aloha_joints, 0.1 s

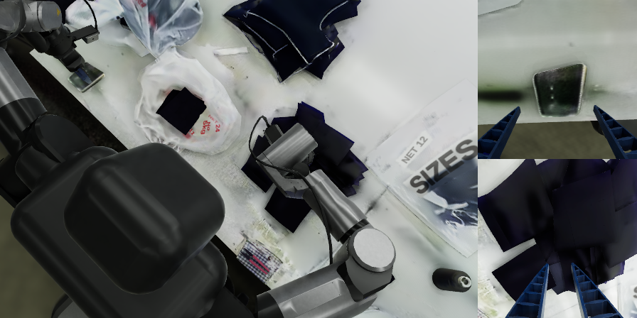R joints -77 -43 81 -101 120 -78 97, 393 -94 107, 23 -6 -97, 94 -25 23, 32. L joints -40 95 -95 -68 -42 -38 -47, 171 616 53, 0 0 -100, -2 -100 0, 100. Camera 110 -144 1150, 18 17 -97, 69 -72 0
[-0.701, 1.658, -1.661, -1.194, -0.737, -0.666, -0.824, 0.99, -1.344, -0.746, 1.410, -1.766, 2.103, -1.355, 1.697, 0.31]

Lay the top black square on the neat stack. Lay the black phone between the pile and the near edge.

[-0.701, 1.658, -1.661, -1.194, -0.737, -0.666, -0.824, 1.00, -1.410, -0.672, 1.472, -1.683, 2.068, -1.318, 1.717, 0.34]
